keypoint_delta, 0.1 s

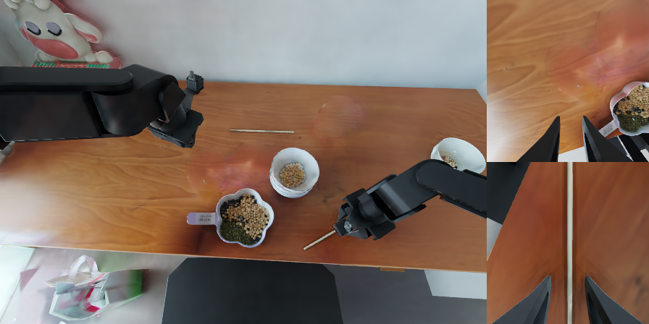R 254 552 127, -22 97 -11, -45 0 89, 35. L -130 399 279, 6 99 13, 90 0 -43, 23. Base. Camera 567, 0 87 49, 100 0 0

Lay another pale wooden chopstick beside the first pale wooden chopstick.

R498500500502500496498500504 L500500500504500498496500502 B500500500
